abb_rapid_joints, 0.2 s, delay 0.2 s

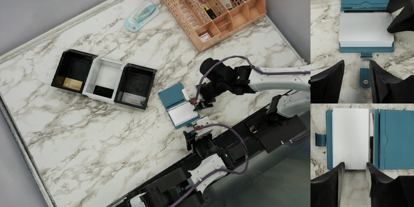R joints 36 80 33 -8 -33 -39, 199 -68 43, 8 74 -67, 100 -10 1, 35. L joints -94 105 56 -40 -64 -87, 121 -4 49, 90 -7 -43, -9 -100 -3, 39. Camera 49 195 1062, 22 -14 -97, -53 -85 0
T_ROB_R: MoveAbsJ [36.5,80.0,33.4,-7.6,-33.0,-39.5], vmax, fine, tool0;
T_ROB_R: g_MoveTo 35.2;
T_ROB_L: MoveAbsJ [-94.0,105.3,56.1,-39.6,-64.5,-87.3], vmax, fine, tool0;
T_ROB_L: g_MoveTo 38.9;

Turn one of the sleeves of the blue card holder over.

T_ROB_R: MoveAbsJ [36.4,80.9,32.6,-7.3,-33.7,-39.7], vmax, fine, tool0;
T_ROB_R: g_MoveTo 36.0;
T_ROB_L: g_MoveTo 38.4;
